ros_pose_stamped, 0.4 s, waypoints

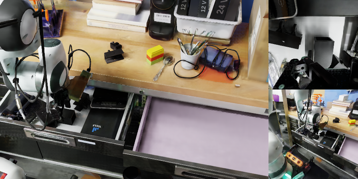R 471 63 242, -2 0 -100, -100 -8 2, 68. Camera -219 -437 1197, 67 21 -71, 30 -96 0
pose: {position: {x: 0.4707, y: 0.0634, z: 0.2424}, orientation: {x: 0.734, y: -0.679, z: -0.008, w: 0.008}}
gripper: {position: 0.0677}

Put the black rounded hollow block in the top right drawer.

pose: {position: {x: 0.4769, y: 0.0618, z: 0.2302}, orientation: {x: 0.732, y: -0.682, z: 0.001, w: -0.001}}
gripper: {position: 0.0684}
